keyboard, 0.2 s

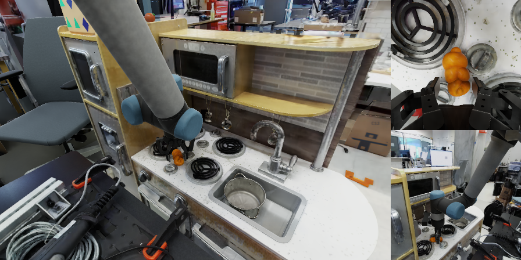R -87 494 587, -1 100 -1, 100 1 10, 50. Camera 524, -2 54 84, 100 4 0

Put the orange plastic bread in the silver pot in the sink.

> x4
